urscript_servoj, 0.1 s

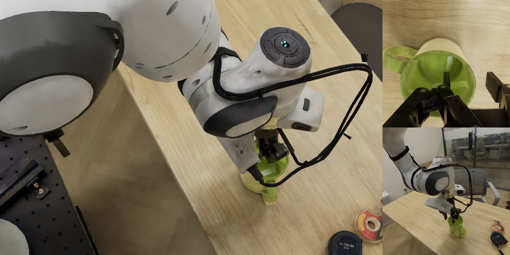R joints -1 29 -1 -131 0 160 -5, 523 -23 80, -1 0 -100, -4 100 0, 51. Camera 237 -289 980, 20 36 -91, 88 -48 0
servoj([-0.0242, 0.5085, -0.0246, -2.2802, -0.0016, 2.7919, -0.0864])
rq_move(107)

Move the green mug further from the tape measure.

servoj([-0.0251, 0.5210, -0.0230, -2.2743, -0.0008, 2.7989, -0.0872])
rq_move(108)
